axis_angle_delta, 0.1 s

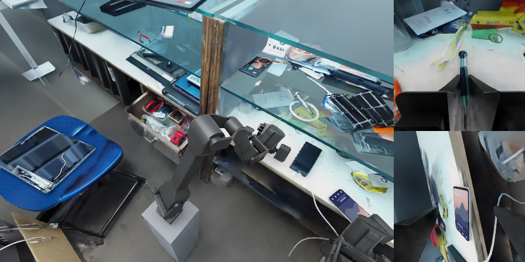R 304 -269 447, 76 -32 -56, -52 21 -83, 86. L 464 110 415, 84 8 -53, 8 -100 -2, 11. Camera -118 4 1126, 47 39 -79, 64 -77 0

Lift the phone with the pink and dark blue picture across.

right position: 0.0 0.0 0.0
left position: 0.1 0.1 0.1; rotation: -0.77 -0.64 0.09 0.3; gripper: 0.0
